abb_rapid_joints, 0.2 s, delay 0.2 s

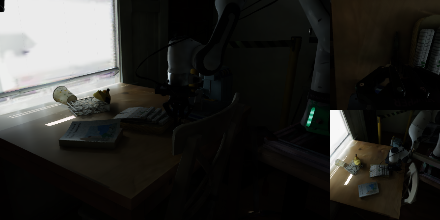R joints 26 32 18 -125 -22 154 123, 386 392 15, 0 0 -100, 87 48 0, 17. Camera -438 1104 449, 75 -58 -33, -62 -79 0
MoveAbsJ [25.7,31.5,17.6,-125.1,-22.1,153.6,122.6], vmax, fine, tool0;
g_MoveTo 16.7;

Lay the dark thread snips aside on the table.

MoveAbsJ [25.7,31.1,17.6,-125.4,-22.1,153.6,122.6], vmax, fine, tool0;
g_MoveTo 3.8;
